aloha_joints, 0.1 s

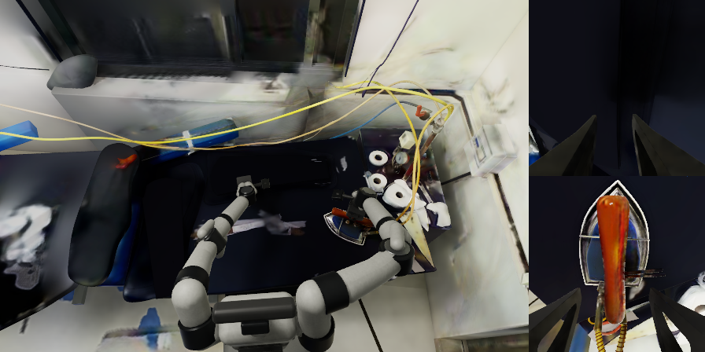R joints -66 63 -78 -78 17 26 -55, 424 -416 157, 0 1 -100, 90 -43 0, 68. L joints -44 -7 -48 -40 -35 38 -39, 621 44 65, 43 6 -90, -89 -12 -44, 35. Camera -97 -33 1386, 51 -1 -86, -7 -100 -2
[-0.760, -0.120, -0.838, -0.706, -0.602, 0.661, -0.674, 0.39, -1.152, 1.097, -1.369, -1.369, 0.288, 0.457, -0.965, 0.76]

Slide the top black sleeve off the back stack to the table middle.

[-0.707, -0.231, -0.605, -0.569, -0.862, 0.557, -0.683, 0.39, -1.152, 1.097, -1.368, -1.369, 0.288, 0.457, -0.965, 0.77]
